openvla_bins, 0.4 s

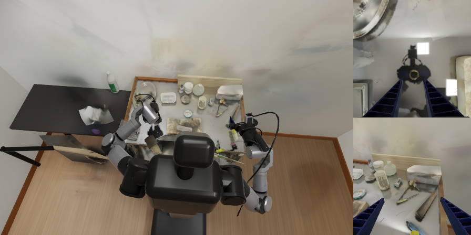R 389 -9 1208, -17 -70 69, 99 -15 9, 103. L -160 32 1367, 1 17 99, 100 7 -3, 41. Camera 1240, 1 -49 -87

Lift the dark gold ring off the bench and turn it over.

128 128 128 128 128 128 255 130 131 137 128 128 128 98
